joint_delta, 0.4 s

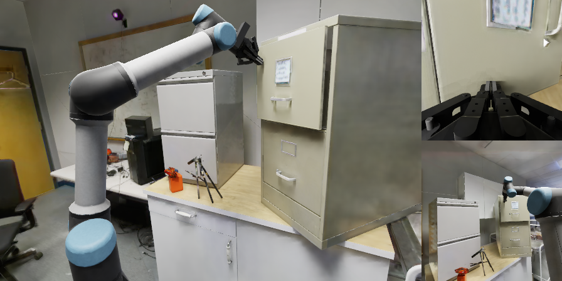R joints -205 -80 58 -125 -99 96, 672 -209 689, 68 -49 -55, -44 32 -84, 1. Camera -245 -558 594, 81 54 -23, 54 -84 -5

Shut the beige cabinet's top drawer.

R497516482502504497499
